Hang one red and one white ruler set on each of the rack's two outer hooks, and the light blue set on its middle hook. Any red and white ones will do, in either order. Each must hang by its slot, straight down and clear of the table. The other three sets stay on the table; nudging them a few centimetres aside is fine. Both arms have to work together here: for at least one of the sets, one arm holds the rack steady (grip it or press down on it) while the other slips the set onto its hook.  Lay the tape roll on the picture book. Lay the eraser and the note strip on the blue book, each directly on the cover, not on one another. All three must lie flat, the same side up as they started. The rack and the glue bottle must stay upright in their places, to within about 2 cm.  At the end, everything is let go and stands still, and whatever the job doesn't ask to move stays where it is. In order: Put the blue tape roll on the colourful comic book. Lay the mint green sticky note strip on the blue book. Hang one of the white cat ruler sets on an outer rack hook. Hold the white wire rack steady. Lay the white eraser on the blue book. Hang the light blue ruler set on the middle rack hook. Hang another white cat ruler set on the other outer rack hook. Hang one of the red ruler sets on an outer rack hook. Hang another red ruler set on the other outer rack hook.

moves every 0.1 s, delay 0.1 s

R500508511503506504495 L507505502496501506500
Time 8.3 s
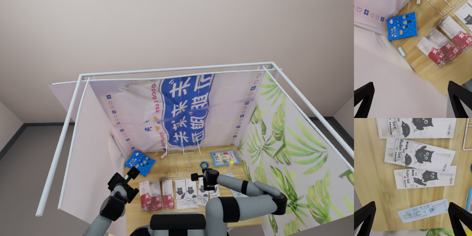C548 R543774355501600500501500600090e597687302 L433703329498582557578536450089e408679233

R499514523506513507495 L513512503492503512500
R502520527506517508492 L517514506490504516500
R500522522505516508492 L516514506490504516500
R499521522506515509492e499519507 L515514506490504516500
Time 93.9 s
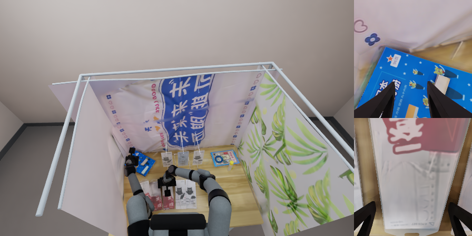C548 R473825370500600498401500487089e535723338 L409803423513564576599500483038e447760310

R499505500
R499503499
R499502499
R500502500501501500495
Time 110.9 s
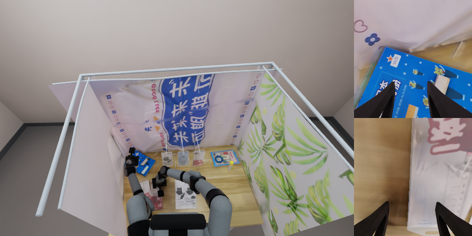C548 R459826370497600502402497480055e522724336 L409803423513564576599500483038e447760310

R502500500500500499492
R501500500500500499492
R501500501500500499492
R501500501500500499492
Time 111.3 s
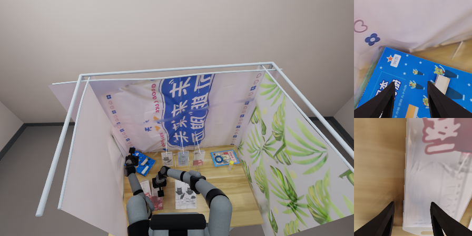C548 R459826370497600502402497480043e523724337 L409803423513564576599500483038e447760310

R501500500500500500492
R501500500500500500493
hold
hold
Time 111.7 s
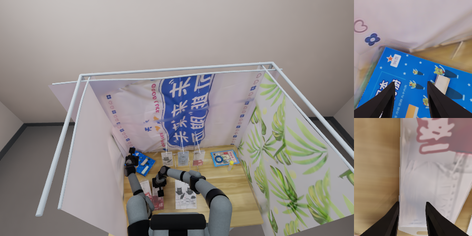C548 R459825370497600502402498480032e522724337 L409803423513564576599500483038e447760310

hold
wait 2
R500495500
R500488500
R494488498500500500540
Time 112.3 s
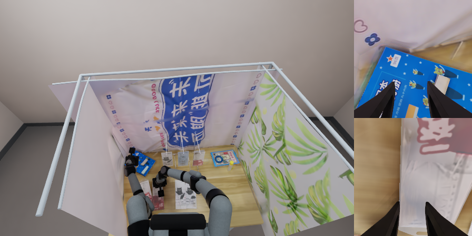C548 R460825370498600501402499480031e523724337 L409803423513564576599500483038e447760310

R484488500501500501540
R479490498500500501540
R477490497500499502526
R479491497500499503514
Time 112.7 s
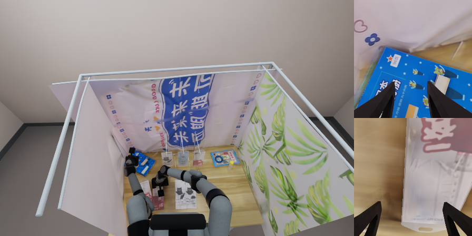C548 R460823370501600502402502481080e524723337 L409803423513564576599500483038e447760310

R484493497500500502505
R486494498
R485493497
R484493497
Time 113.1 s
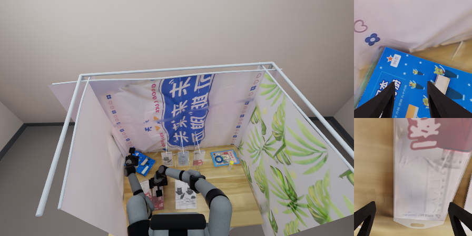C548 R457822370501600502402502480089e522723337 L409803423513564576599500483038e447760310

R484493497
R484493498
R488494499
R491496499
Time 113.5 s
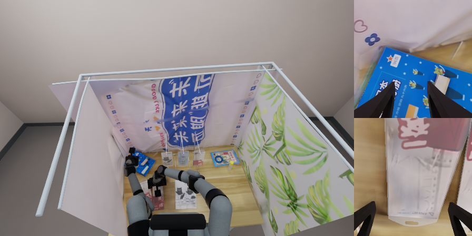C548 R455821369501600502402501480089e521723337 L409803423513564576599500483038e447760310

R491496499
R491496499
R491496499
R492497499
R495498499
R498499499
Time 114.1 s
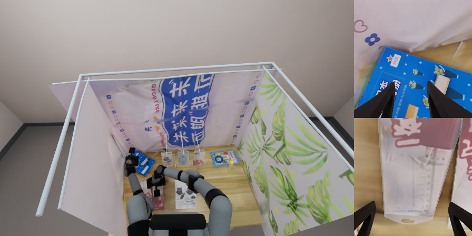C548 R453820369500600502402500480089e520722337 L409803423513564576599500483038e447760310

hold
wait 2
R501505501500502500500
R501510501500504500500
R502512500500505500500
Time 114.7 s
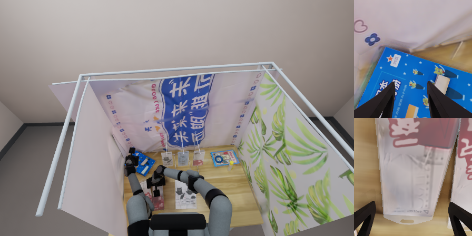C548 R454821369500600502402500482089e520723336 L409803423513564576599500483038e447760310

R500509499500504500500
R499506500
R499504501501502500500
R499504500
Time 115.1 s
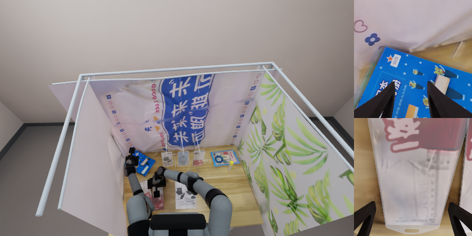C548 R454825370500600502401501487089e519725336 L409803423513564576599500483038e447760310

R499505499
R499506499
R499505499
R498503499
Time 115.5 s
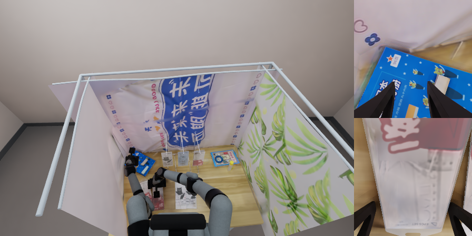C548 R454826370501600503401501488089e518725335 L409803423513564576599500483038e447760310

R498503498
R499503498499500501495
R499503498499500501495
R500503498500499500492
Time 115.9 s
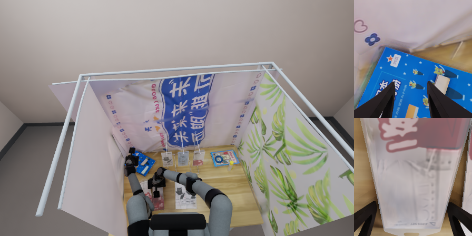C548 R454826370500600503401500488086e517725335 L409803423513564576599500483038e447760310

R500502498500499500492
R500502498500500500492
R501502499500500501492
R500501499500500501492
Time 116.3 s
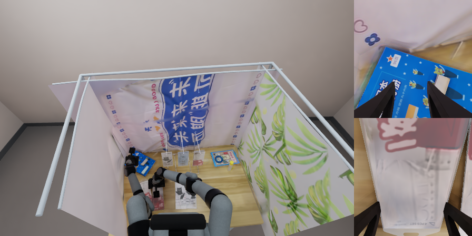C548 R454826370500600503401500488076e517725335 L409803423513564576599500483038e447760310

R499501498500500501492
R499501499500500500495
R499501499500500500495
R499501498500500501506
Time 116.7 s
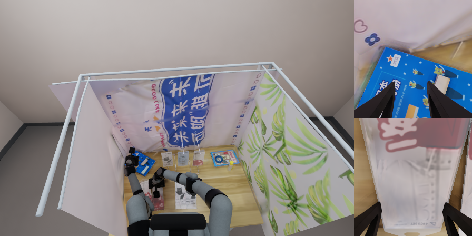C548 R454826370500600503401500488074e517725335 L409803423513564576599500483038e447760310

R500502498
hold
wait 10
R511497499
R524494499
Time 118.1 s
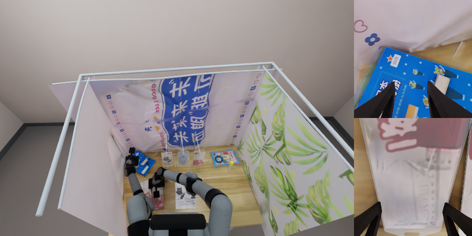C548 R453826369499600503401499488074e519725335 L409803423513564576599500483038e447760310

R532483501
R533471509502501497500
R521464508506500499500
R516464508509500499500
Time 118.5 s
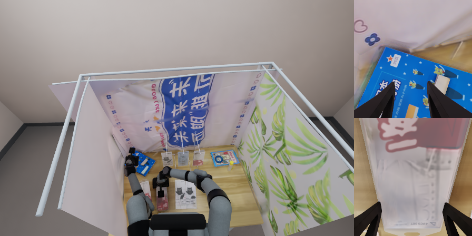C548 R462819369498600503401498489074e533722338 L409803423513564576599500483038e447760310

R512467507513499500500
R513469509517500500500
R514471509519500500500
R513470509519500500500
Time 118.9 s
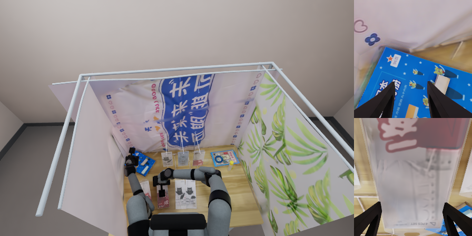C548 R465806370495598522401498488074e544714339 L409803423513564576599500483038e447760310

R511470510520500501500
R511470509520501501500
R510471508519501500500
R509470508520500501500
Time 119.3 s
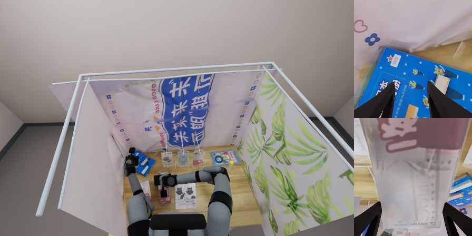C548 R468795373493588547401499489074e551708339 L409803423513564576599500483038e447760310

R508469508520500501500
R509470506519500501500
R508469508519501501500
R508469507520501501500
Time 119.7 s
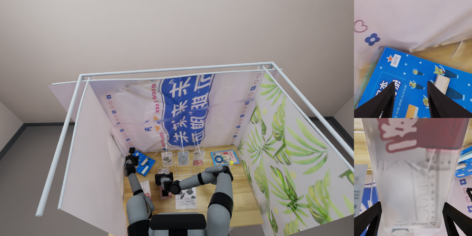C548 R470784376491572569401499489074e553704338 L409803423513564576599500483038e447760310

R508469506520500501500
R507469505519500501500
R507468507519501502500
R507468507519501502500
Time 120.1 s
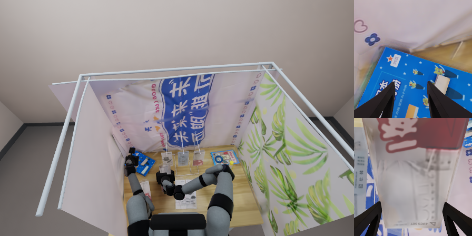C548 R473772379491550586401499490074e554700338 L409803423513564576599500483038e447760310

R506470509519500501500e494489501
R506471512519500501500e494491501
R502485516513500500500
R499498515505500500500
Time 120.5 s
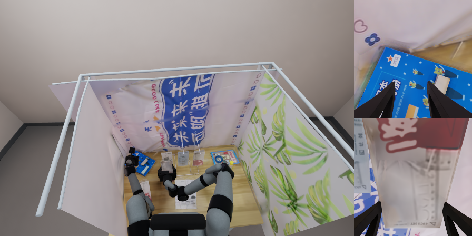C548 R476761383490527596400499490074e553697338 L409803423513564576599500483038e447760310

R499504514
R498504510
R498502509501500500500
R498502506
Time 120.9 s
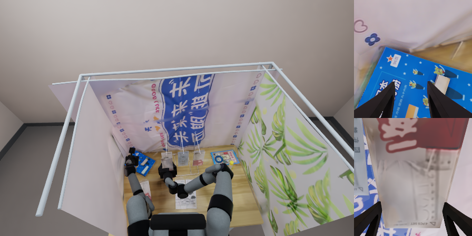C548 R476762388491524597400500490074e552699338 L409803423513564576599500483038e447760310

R497501506
R497501505
R498501506
R498502505
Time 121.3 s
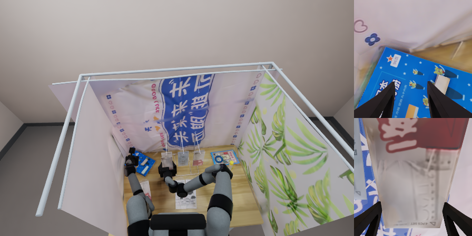C548 R476763390491523597400500490074e551700338 L409803423513564576599500483038e447760310

R498501504
R497500502
R498499501
R498499501
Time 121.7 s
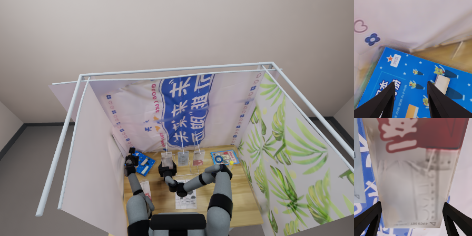C548 R476764391491523597400500490074e551701338 L409803423513564576599500483038e447760310

hold
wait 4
R500501503
R499503506
R500503505
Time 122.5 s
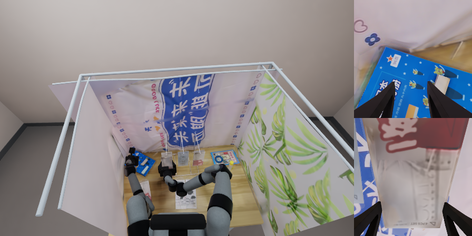C548 R475764392490523597400500490074e551701338 L409803423513564576599500483038e447760310

R499504503
R499504503
R500504504
R500504504
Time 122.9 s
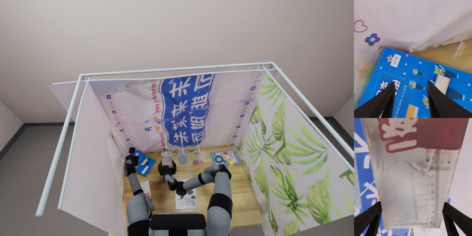C548 R475765394491523597400500490074e550702339 L409803423513564576599500483038e447760310

R499504504
R499503504
R499503501
hold
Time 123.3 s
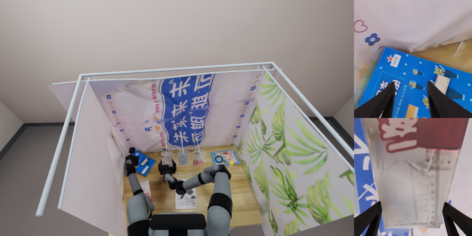C548 R475766396491523597400500490074e550703339 L409803423513564576599500483038e447760310

hold
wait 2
R501502502
R501504504
R501505506
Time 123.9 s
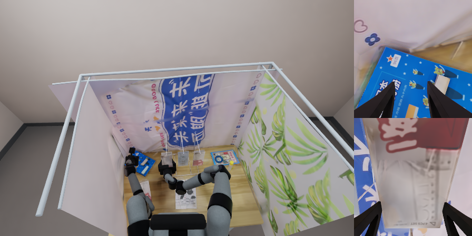C548 R475767396490523597400500490074e550703339 L409803423513564576599500483038e447760310

R500505506
R500503506
R500502506
R501502503
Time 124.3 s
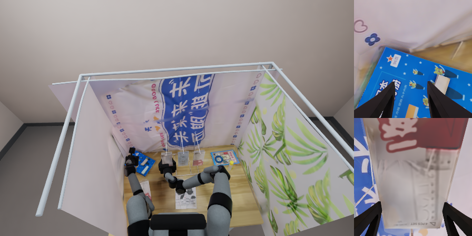C548 R475768399490523597401500490074e549704339 L409803423513564576599500483038e447760310

hold
R500501499500500500516
R500502499500500500516
R500502500500500500511
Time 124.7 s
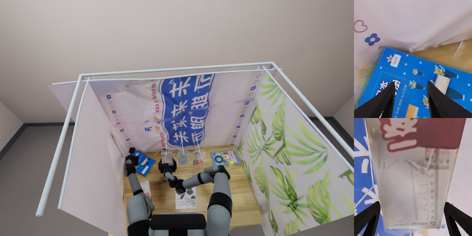C548 R475769399490523597400500490083e549705339 L409803423513564576599500483038e447760310

R501500500
hold
hold
hold
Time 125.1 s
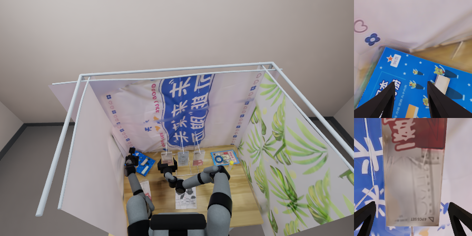C548 R475769399491523597400500490089e549705339 L409803423513564576599500483038e447760310

hold
hold
R502498486499500500500
R504496471498500500500
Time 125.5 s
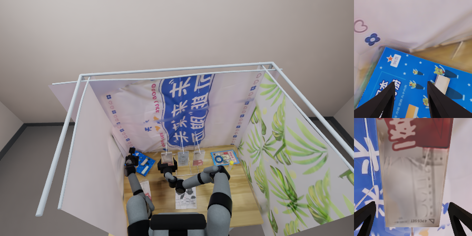C548 R475769399491523597400500490089e550705339 L409803423513564576599500483038e447760310

R504495464498499500500
R512503470492501499500
R517511472487501498500
R514510481489501498500
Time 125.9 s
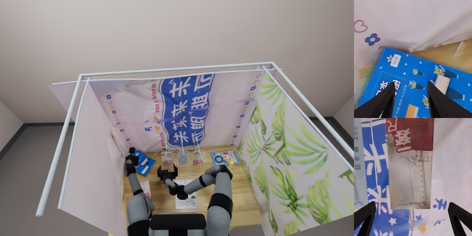C548 R476769385490531594401499490089e552702338 L409803423513564576599500483038e447760310

R514512484490500497500
R512512484489500498500
R511511484489500499500e518499493
R508507491493500499500e514502495
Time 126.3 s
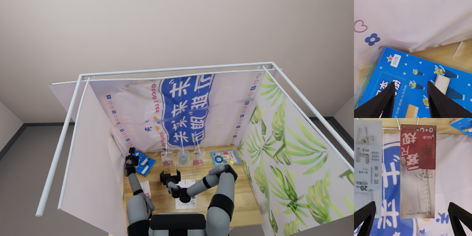C548 R481774378491546588401500490089e557699336 L409803423513564576599500483038e447760310

R508506494494501500500
R506507491494500499500
R505507491494500499500
R505505493495500499500
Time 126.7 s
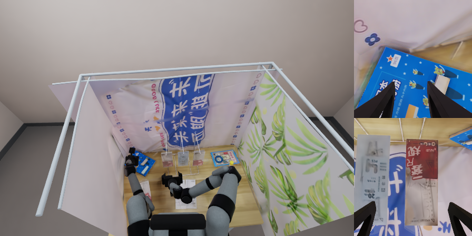C548 R484776374492553584401501490089e561699335 L409803423513564576599500483038e447760310

R504504494496500500500
R503503495497500500500
R503503495497500500500
R503503495497499500500
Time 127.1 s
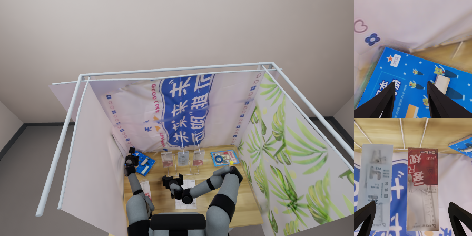C548 R485778372492558581401501490089e562699334 L409803423513564576599500483038e447760310

R503503495497500500500
R503503497e507503497
R502501498e506503497
hold
